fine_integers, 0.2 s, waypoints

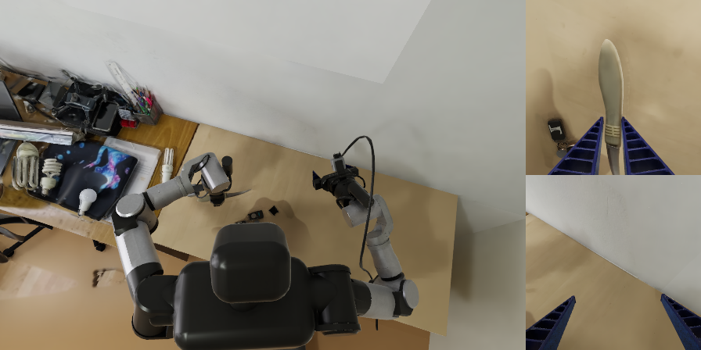R 440 -312 197, 79 22 -58, 27 -96 0, 103. L 386 113 86, 1 11 -99, 100 8 2, 24. Camera 14 -45 1299, 35 -2 -94, -6 -100 0
43986,-31215,19730,-26576,-3743,-13812,10340,38631,11329,8566,-20807,-22519,-1369,2356

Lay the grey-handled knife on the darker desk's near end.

43986,-31216,19730,-26577,-3743,-13812,10340,37863,14447,9586,-20317,-22953,-1005,875
